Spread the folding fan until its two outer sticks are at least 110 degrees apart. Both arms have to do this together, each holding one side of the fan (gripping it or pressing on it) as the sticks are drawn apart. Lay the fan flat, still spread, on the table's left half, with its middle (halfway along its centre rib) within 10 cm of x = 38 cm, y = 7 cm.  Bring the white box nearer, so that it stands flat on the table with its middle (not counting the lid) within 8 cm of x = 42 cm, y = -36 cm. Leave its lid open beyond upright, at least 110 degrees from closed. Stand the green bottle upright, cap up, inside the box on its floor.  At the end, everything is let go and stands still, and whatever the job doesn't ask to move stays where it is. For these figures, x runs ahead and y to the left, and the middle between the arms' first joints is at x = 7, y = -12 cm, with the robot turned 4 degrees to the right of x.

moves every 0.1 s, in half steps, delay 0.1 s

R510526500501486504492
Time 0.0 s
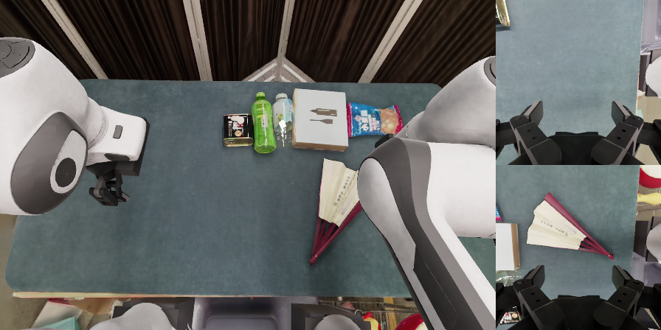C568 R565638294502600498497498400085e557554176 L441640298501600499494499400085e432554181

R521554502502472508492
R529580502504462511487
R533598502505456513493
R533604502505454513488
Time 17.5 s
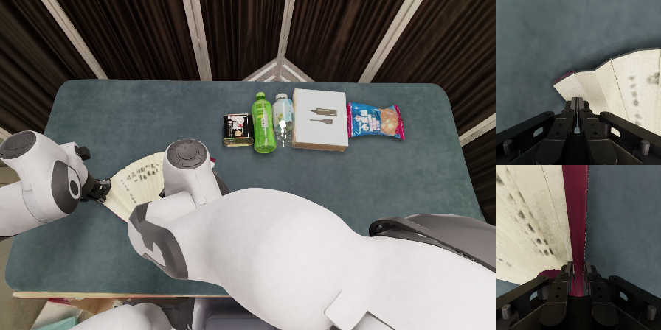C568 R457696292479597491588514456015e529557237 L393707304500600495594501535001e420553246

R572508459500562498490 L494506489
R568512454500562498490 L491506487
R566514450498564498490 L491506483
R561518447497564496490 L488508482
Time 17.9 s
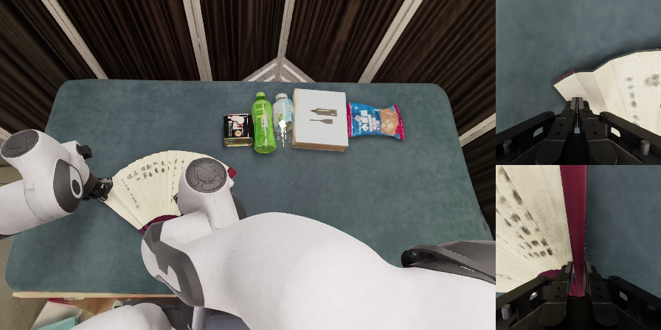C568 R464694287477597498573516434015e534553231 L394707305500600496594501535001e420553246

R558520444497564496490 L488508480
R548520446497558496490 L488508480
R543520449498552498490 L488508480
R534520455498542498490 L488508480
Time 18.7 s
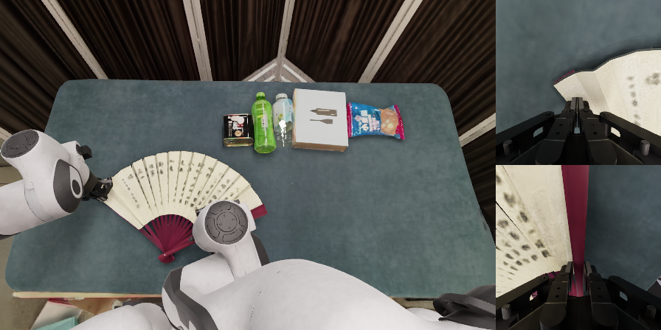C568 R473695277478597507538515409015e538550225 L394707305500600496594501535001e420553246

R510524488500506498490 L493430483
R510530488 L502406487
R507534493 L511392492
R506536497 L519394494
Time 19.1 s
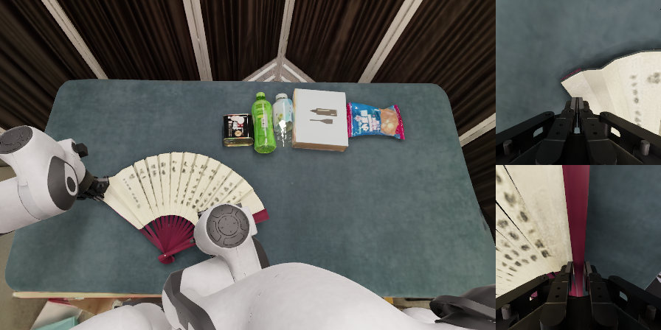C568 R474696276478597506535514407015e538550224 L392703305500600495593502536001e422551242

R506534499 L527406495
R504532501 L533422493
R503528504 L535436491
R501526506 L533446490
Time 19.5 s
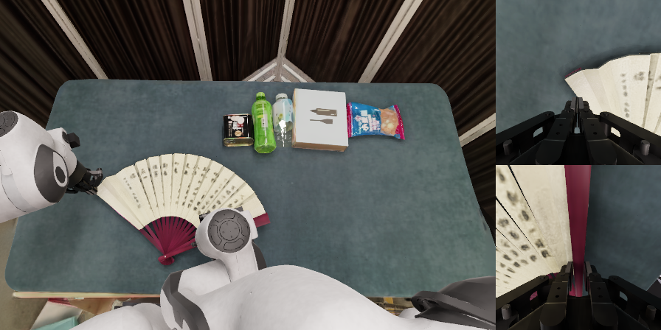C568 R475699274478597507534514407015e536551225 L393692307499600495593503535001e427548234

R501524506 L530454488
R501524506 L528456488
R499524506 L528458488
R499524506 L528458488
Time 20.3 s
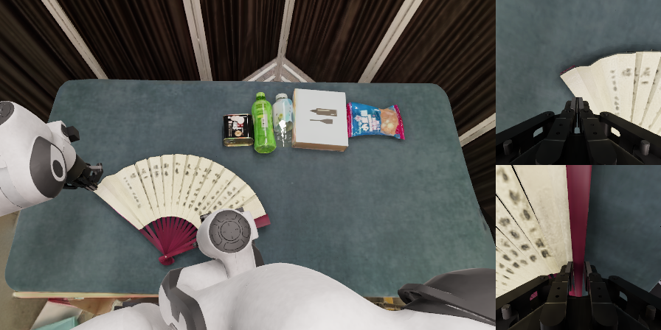C568 R475701274478597507534514407015e534552227 L396686307499600495594503535001e431547228

R497516507 L520476488
R497512505 L520478488
R497508505 L520478488
L516478489
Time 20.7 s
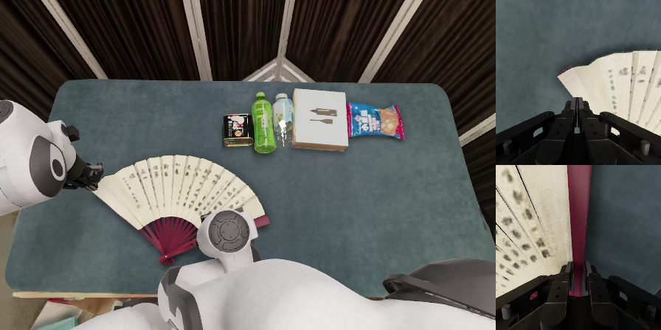C568 R475703275479598507535514407015e532553228 L397685307500600495593502536001e431547227

L508484490
R500494500 L502490491
R500494500 L500498492
R500494500 L499504494
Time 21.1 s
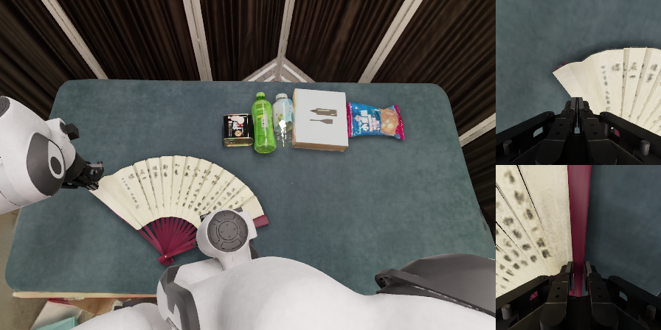C568 R475704275479598507535514407015e531553229 L399682306501600495593501536001e433546224

R500494500 L497506496
R500494500 L496506501
R500494500 L496504503
R500494500 L497502505
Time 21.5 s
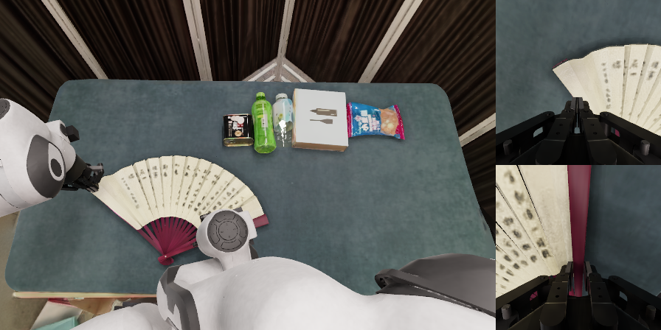C568 R475704275479598507535514407015e531553229 L399682305501600494593501536001e433546224

R500494500 L497502505
R500494500 L497502505
R500494500 L499502504
R502494500 L499502504
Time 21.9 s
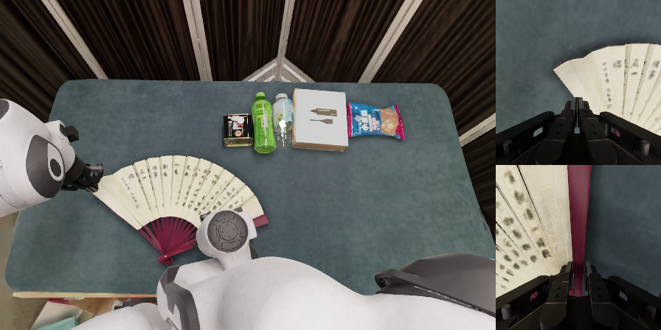C568 R475703275479598507535514407015e531553229 L399682305501600494593501536001e433546224

R502494500 L499502504
R502496498 L499502504
R504498497 L499502504
R504500497 L499502504
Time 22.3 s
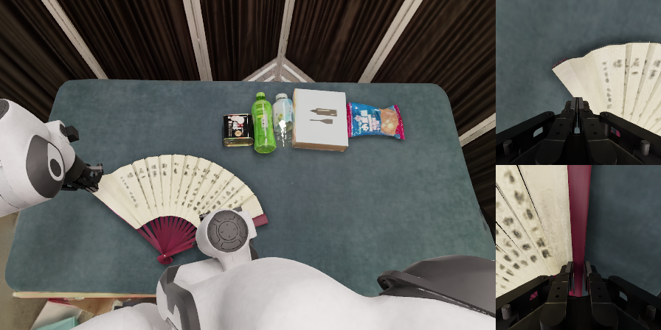C568 R474703276479597508535515408015e532553229 L399683305501600494593501536001e433546224

R506500497 L499502504
R504500497 L499502504
R504500497
hold
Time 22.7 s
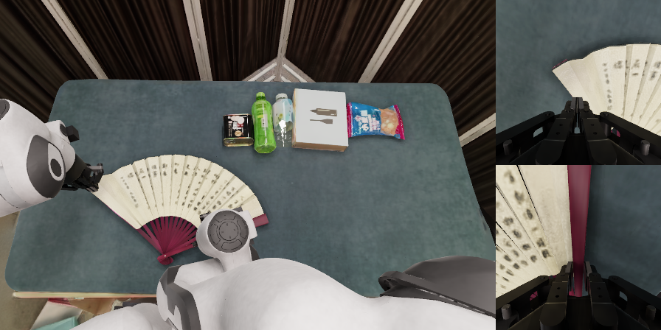C568 R475703275479597507535515408015e532553228 L399683306501600495593501536001e433546224

hold
hold
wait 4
R500500498498500498517
R500500498498498498517
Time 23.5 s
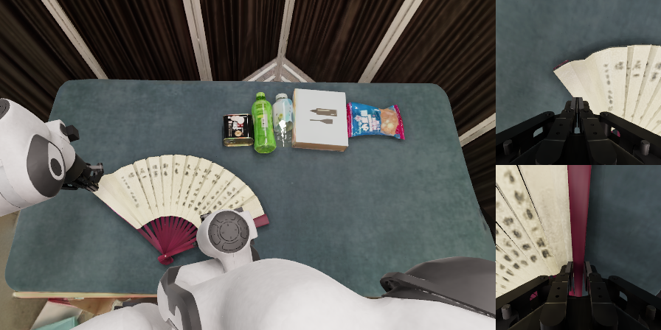C568 R475703275479597507535515407015e532553228 L399683306501600495593501536001e433546224

R500500498500498498517
R500502498500498500509
R499502496
R499504496
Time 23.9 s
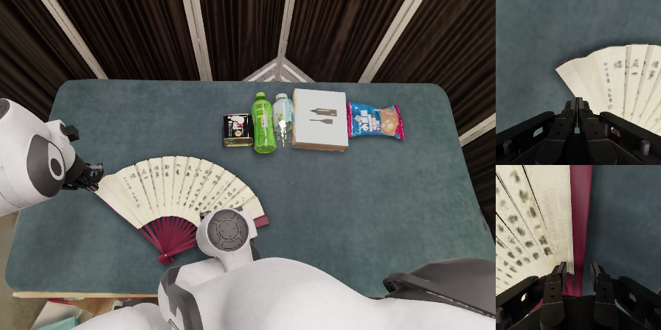C568 R475702276479598507535514407032e532553228 L399683306501600495593501536001e433546224

R500504498
hold
hold
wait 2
R504468507
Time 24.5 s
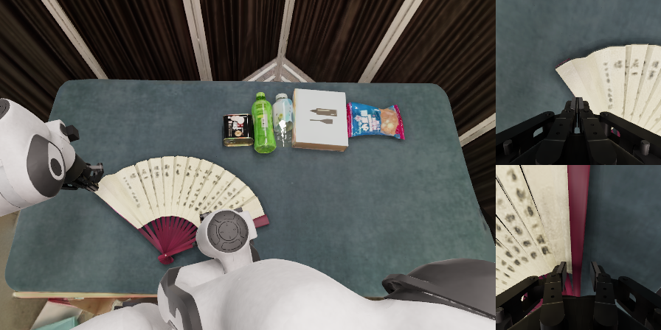C568 R475703275479598507535514407032e533552228 L399683306501600495593501536001e433546224

R507434513
R522412530500496498500
R536400540500494498500
R553414551500490498507
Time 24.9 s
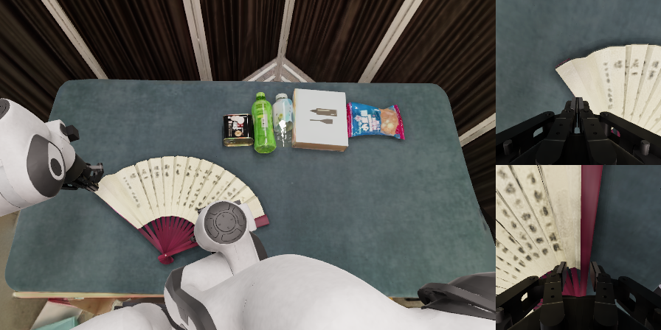C568 R475696278480598506539514409032e538550226 L399683306501600495593501536001e433546224

R563432559502486498507
R566452565501484496500
R567466570503480495505
R564472575503478493505
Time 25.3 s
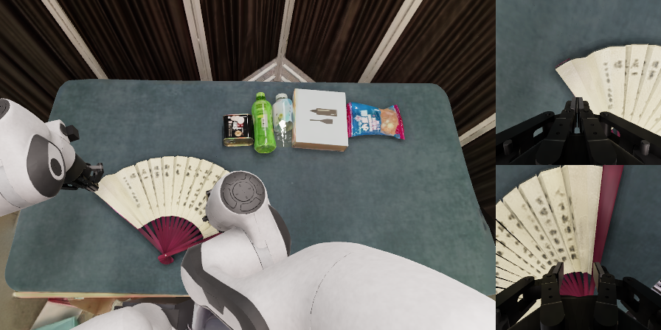C568 R483686287480598505545514412040e549547222 L399683306501600495593501536001e433546224

R561472582503478493500
R543476565503482493500
R544476567503482495505
R546476570503480493505
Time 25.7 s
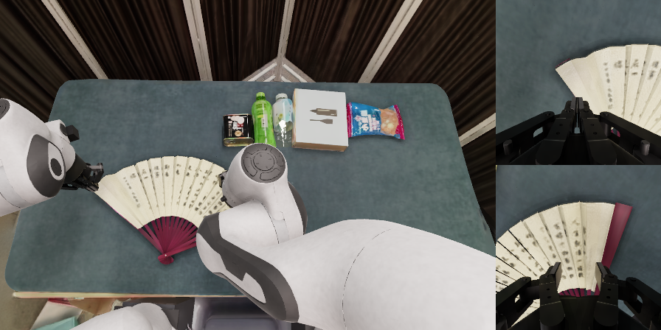C568 R491683297482598504553514416045e552547222 L399683306501600495593501536001e433546224

R554474579503478493500
R546480568501484494500
R549480572501484494505
R551482573502482491505
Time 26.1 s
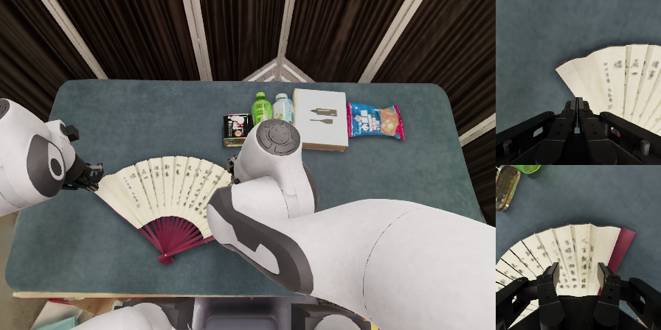C568 R497680305482598504561514422050e554547223 L399683306501600495593501536001e433546224

R557482584502478491500
R547490572502484491500
R550494576502482491500
R555496581502480489500
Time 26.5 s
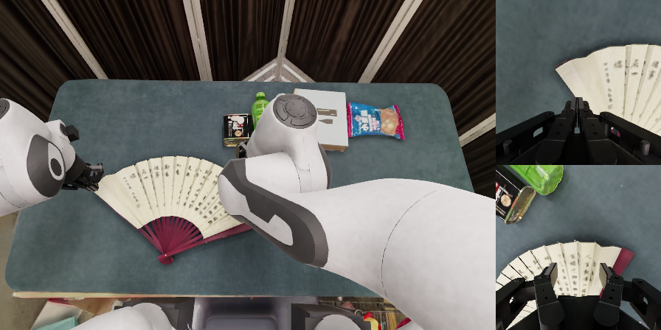C568 R504676314483598503567514427054e554547225 L399683306501600495593501536001e433546224

R561496590502478487500
R552498575502484489500
R554500579502484489508
R557504583502482487508
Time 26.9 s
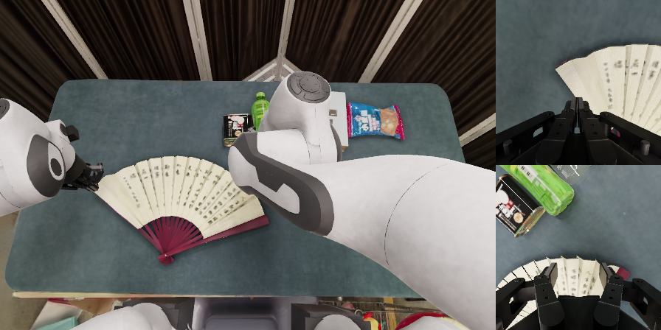C568 R510674323484599503574514434055e553548228 L399683306501600495593501536001e433546224

R563504592502478487505
R554506577502484487500
R556508579500484488500
R557510583500482488500
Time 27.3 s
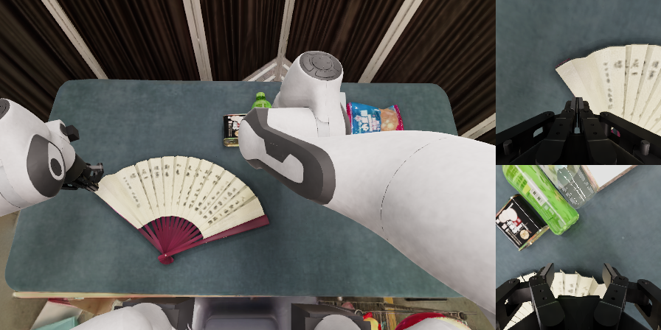C568 R517673332486599503580513441062e551550233 L399683306501600495593501536001e433546224

R565510591502478487500
R554512577502484489500
R557516581500484490500
R557520583500482490500
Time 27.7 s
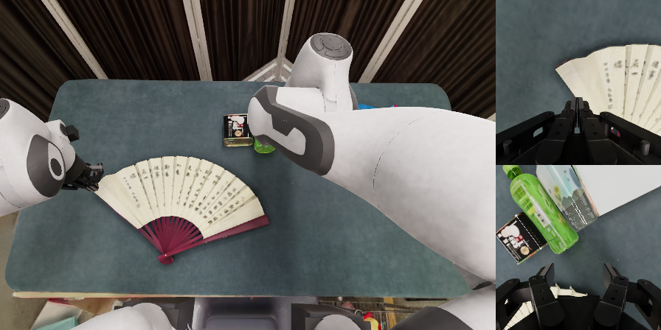C568 R524673342489599503585511449062e549552239 L399683306501600495593501536001e433546224

R561520592500480490500
R550518578500486492500
R552522579500484492500
R553524583500482492500
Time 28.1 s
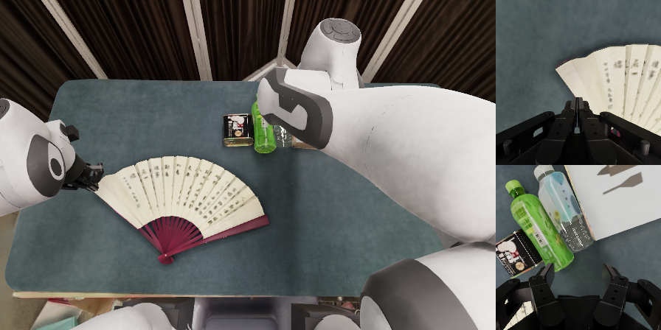C568 R531674351491600503590509457062e547555245 L399683306501600495593501536001e433546224

R559524592500480492500
R550522578498486492500
R550524580498484492500
R551524584500482492500
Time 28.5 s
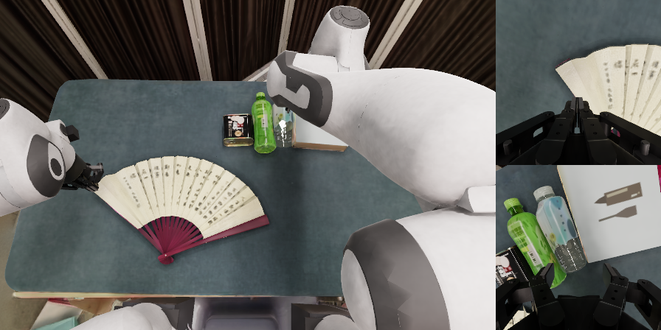C568 R538676360493600503594507465062e546559252 L399683306501600495593501536001e433546224

R557526593500480492500
R546524577501486494500
R548526580501484494500
R551526584501482494500
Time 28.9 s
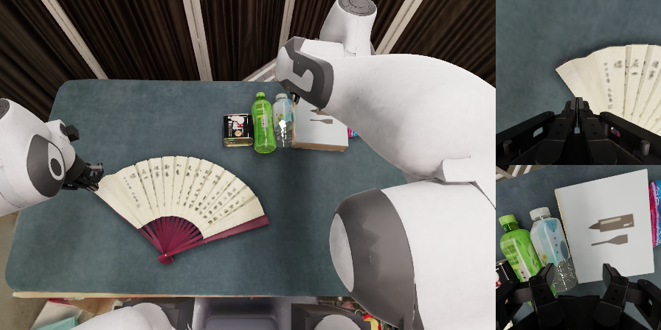C568 R545677370496600503596505474062e546564260 L399683306501600495593501536001e433546224

R554524587501480494500
R548522576499484494500
R543524571499486494500
R537522564499488494500
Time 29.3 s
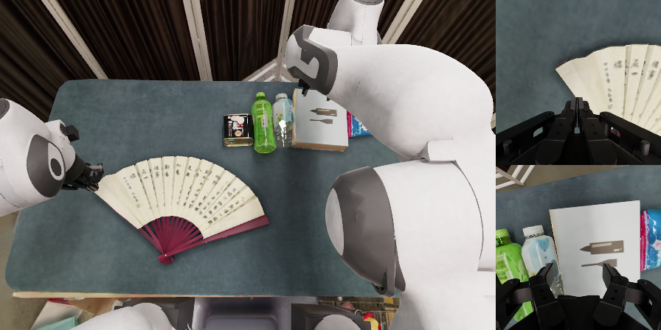C568 R552679378497600504598504483062e547569266 L399683306501600495593501536001e433546224

R532522559499490494500
R529520553501490494500
R528518548501492494500
R524516540499492494500
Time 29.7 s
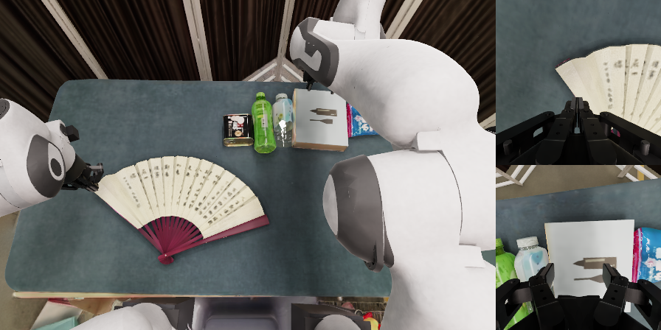C568 R555680385498600504599503488062e548574271 L399683306501600495593501536001e433546224

R523516534499494496500
R523514532499494496500
R523514532499496494500
R522514530499496494500
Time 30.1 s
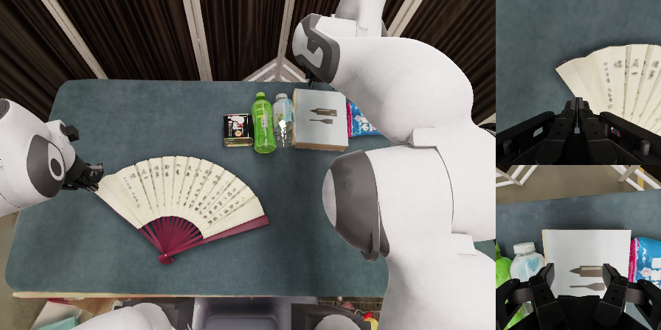C568 R557681388498600504600502491062e549576273 L399683306501600495593501536001e433546224

R520514527499496494500
R516514521
R513514516
R513512514
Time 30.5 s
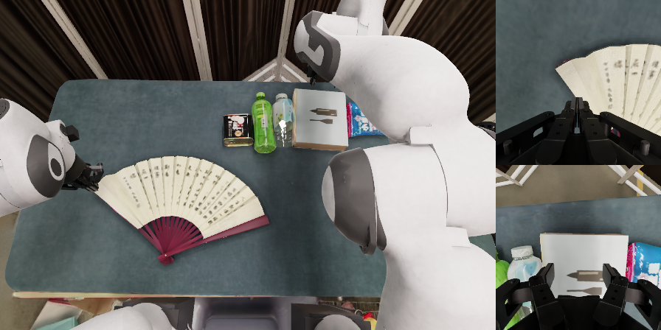C568 R558681390498600504600502492062e550578275 L399683306501600495593501536001e433546224

R513512512
R512510510
R510508508
R507504505
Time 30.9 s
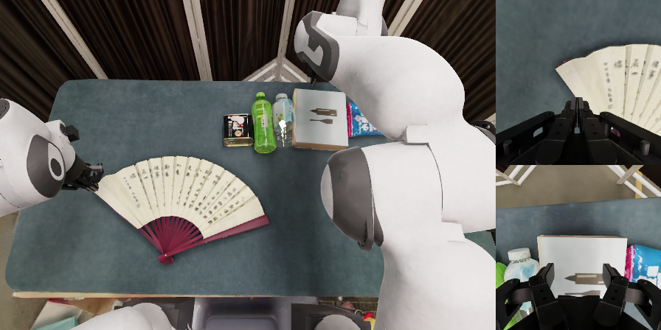C568 R559682391500600504600501493062e550580276 L399683306501600495593501536001e433546224

hold
hold
R498496498
R497498496
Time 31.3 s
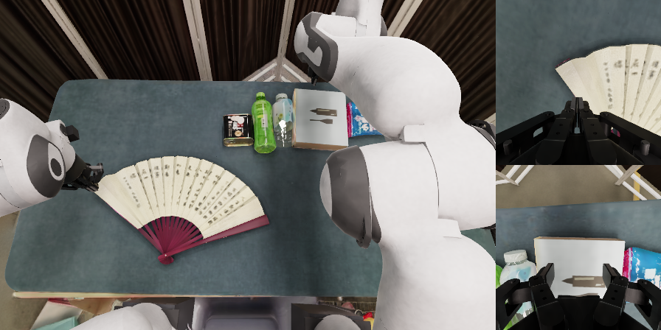C568 R560683392501600504600500494062e550581277 L399683306501600495593501536001e433546224

R499498496
R499498496
R499498496
R499498496
R499498496
R499498496
R500514522 L531496502502502489514
R501530547502502502500 L560494503504506481509
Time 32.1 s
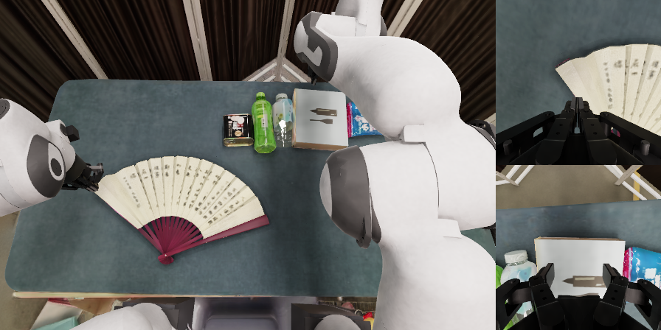C568 R560683392501600504600500493062e550581277 L399683306501600495593501536001e433546224

R504546573 L586492503505510475506
R505546568 L569490499504510479500
R505558564 L571488496504512479510
R500562561 L575486496505514475511
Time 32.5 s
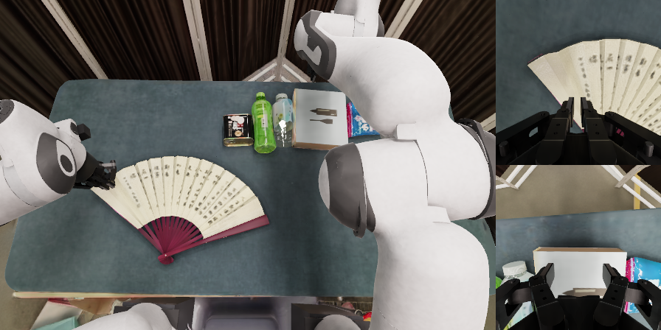C568 R560687398500600504600500492062e551587281 L410682307510599498593491535012e434546223

R498566562504500499500 L587486495504514471507
R496552552 L566488495504512477500
R495558538 L569488497506512476510
R495562527 L575488497505514475510
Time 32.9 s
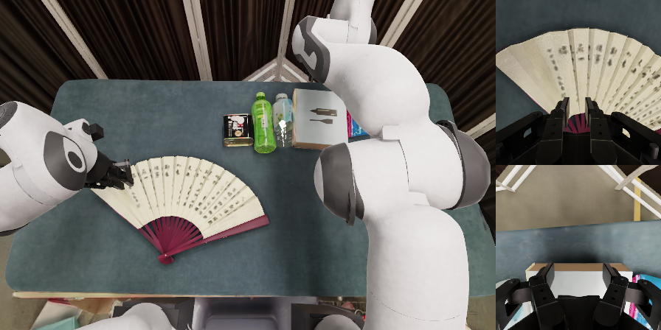C568 R561695403501600504600499492062e552597286 L421681308521598499593480530023e435546220

R494570522 L587488499506514470507
R496556521 L567490497506512476500
R496544511 L569488499506512476511
R494530503 L575486499507514474511
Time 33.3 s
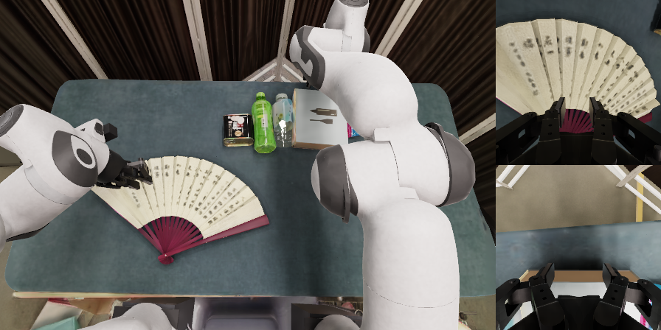C568 R561703403501600503600499492062e552602288 L433680308532595501591469526033e436546219

R494524491505500503500 L588486501508514470507
R494518491 L567488501506512476500
R492512471502500502500 L569488501506512476510
R491504453500500502500 L576488501507514474510
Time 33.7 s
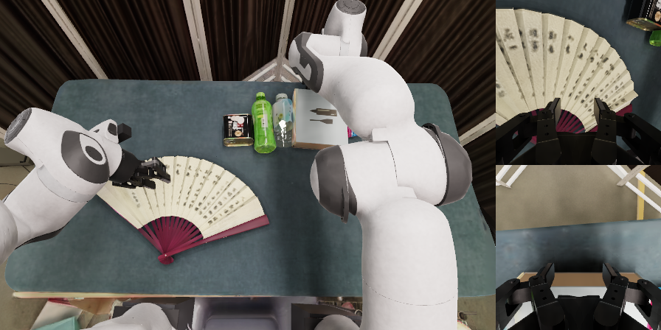C568 R561706402501600503600499492062e552602288 L445679308543590501588458521044e436546219

R489500433498500502500 L588486503508514470507
R488496439 L568490503508512476500
R487496425494498503500 L568492505506512476510
R487496413494496501500 L575492506507512472510
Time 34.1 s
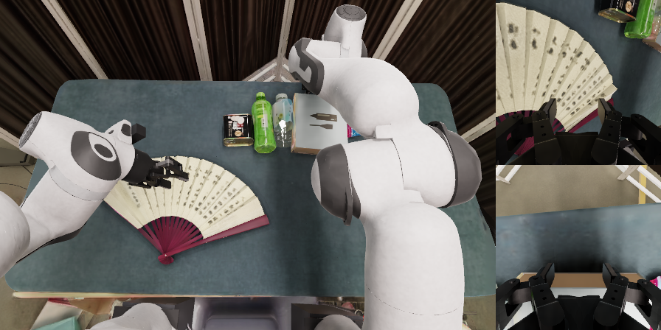C568 R560707396501600501600499491062e551597286 L457677308553585502584447516054e436546219

R487496401492496502500 L587492507508514470507
R490496418494496501500 L567496509506512476500
R491494412494496501500 L572498512506512476511
R492494408494496501500 L578496515507512472510
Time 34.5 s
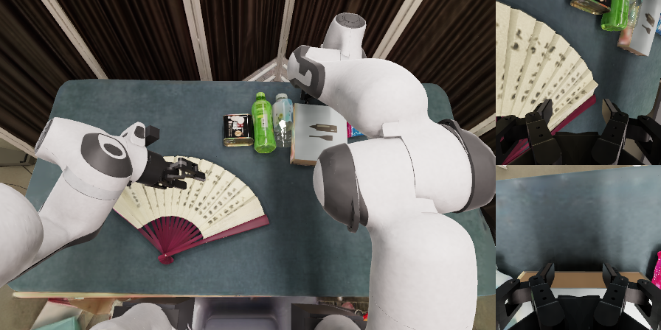C568 R559707386500600495600500491062e550590283 L468676308562578502578438511064e436546220

R492496398494496501500 L591496519508514470509
R491496390492494502500 L597500518508514470511
R492494385492494502500 L599504517506514470510
R492494387492494502500 L597506518506512470507
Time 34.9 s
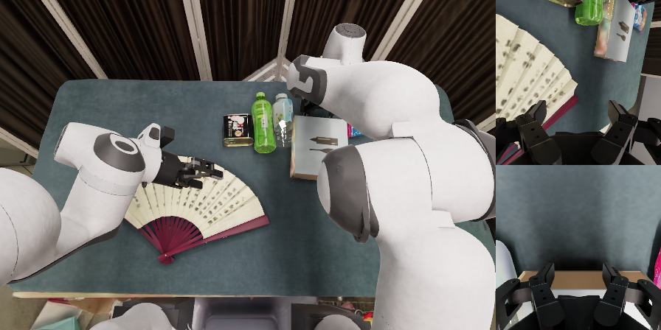C568 R557708373500599489600499491062e550583278 L481674308572569501569428506081e437546224

R492492387492494502500 L595512518507510472500
R492492387494496501500 L593516518507510472500
R492492389494496501500 L589518517505508475500
R492494389494496501500 L587522516505508475500
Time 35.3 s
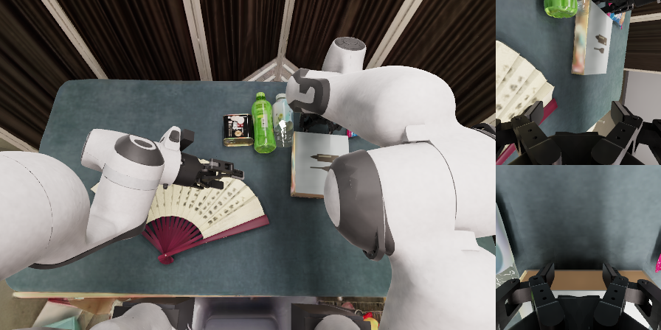C568 R556708359499598482600499492062e550576273 L494675308580560500560420503084e438547231

R494494387494496501500 L585524516505506475500
R494496389494496501500 L583526516506506476500
R494496397496498501500 L589532515503504475500
R496494405498498502500 L593536514503504475500
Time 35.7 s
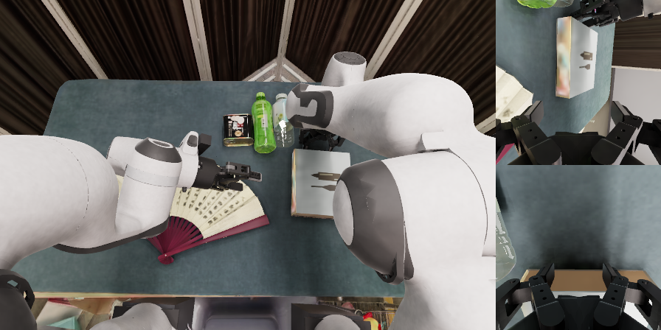C568 R555708344499597476600499493062e550570268 L506677307586551499551414501084e441549239

R496494427 L578534513504502477500
R498494458 L580538515504502477500
R501494485 L584540514504502477500
R502496500 L574534516504502479500
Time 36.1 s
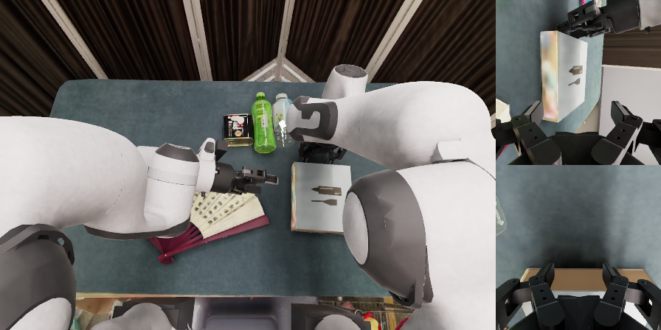C568 R554708334498596474600500494062e551566264 L517681306591542498542409501084e444553248

R496498519 L554528516505502485500
R490500534 L530518519504500489500
R462498536506500499485 L516510521505500493500
R443500534504500499485 L510504520505500493500
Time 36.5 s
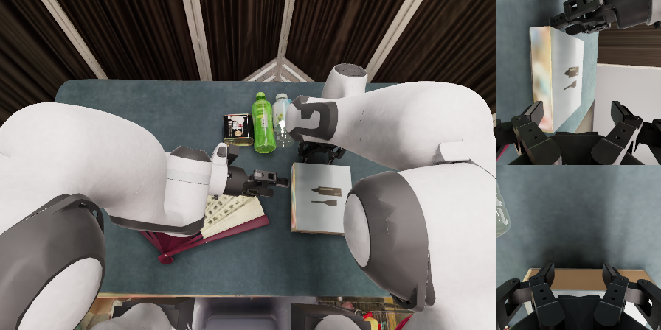C568 R553707336498597475600501494060e550566263 L524685306593537497538407501084e446556255

R434504527502500500488 L508502519505500493500
R451510518 L507502515505500493500
R460510516500500498486 L505504513505500495500
R468510514500502498486 L502506510
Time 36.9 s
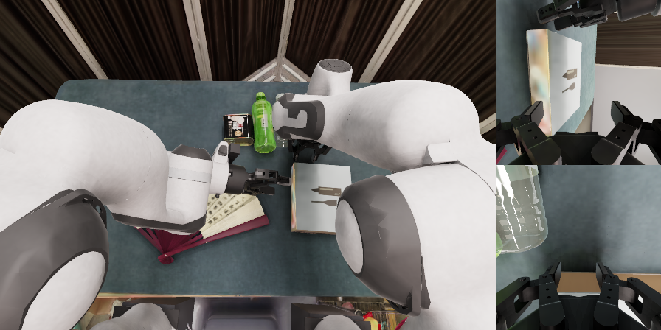C568 R544706338498597476600501495044e548566263 L525684307593536497536407500084e446557256

R470508514500502498490 L499504506
R472508514
R476508511
R480508510
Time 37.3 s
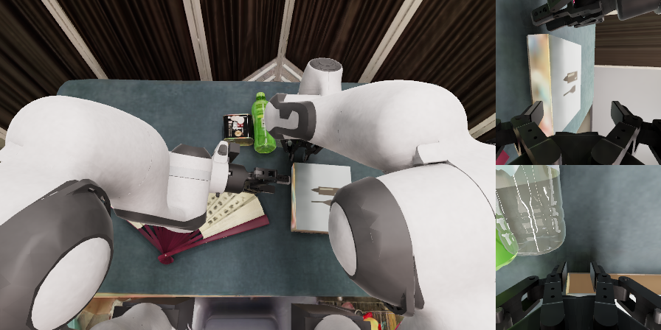C568 R539706339498597476600501494032e547567264 L525685309594535498535406499084e446558258

R482508512 L502496498
R482508512 L502496498
R480508512 L502496498
R486510511
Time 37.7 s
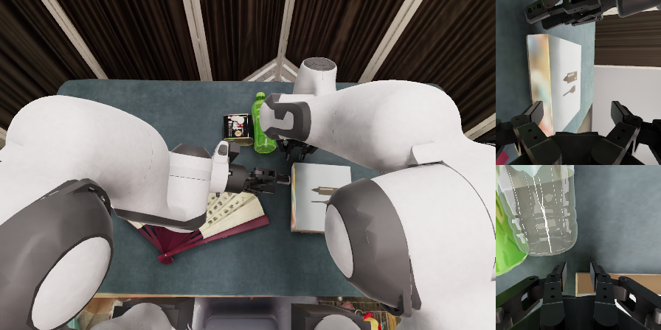C568 R536706339498597476600500494032e546567264 L526685309594535498535406499084e446558259

R492510510
R498510509
R500508508
R500508510
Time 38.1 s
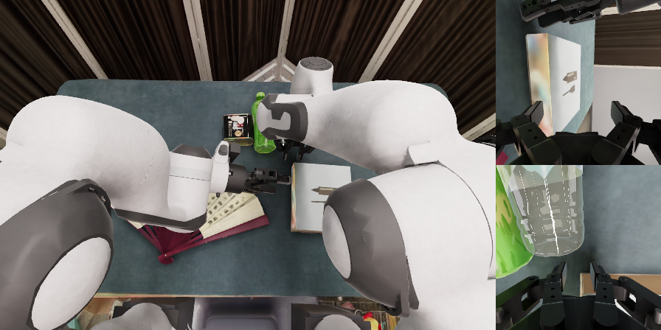C568 R535706339498597476600500494032e545567264 L526685308594535498535406499084e446558258

R500508508
R501506506
R501504504
hold
